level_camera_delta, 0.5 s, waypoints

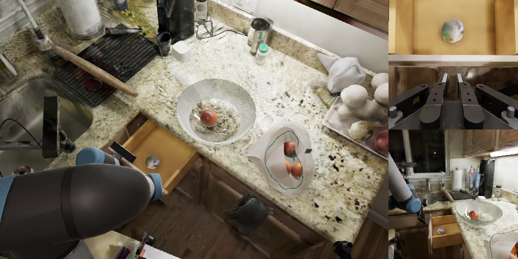R -249 1049 429, 18 96 23, 79 0 -61, 13. Camera 1010, 0 86 51, 100 0 0

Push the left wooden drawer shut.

R491546486501500499501
